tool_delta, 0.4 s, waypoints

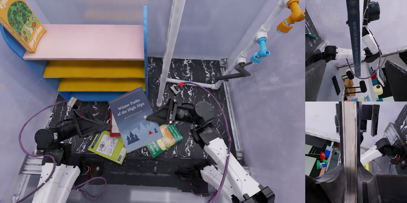R 3 562 205, -98 -4 19, 2 95 31, 17. L -171 583 179, 92 -14 38, -3 -96 -29, 96. Camera 903, 2 90 44, 100 -2 0

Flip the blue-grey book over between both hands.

R502504501499501502483 L498502499500499501500
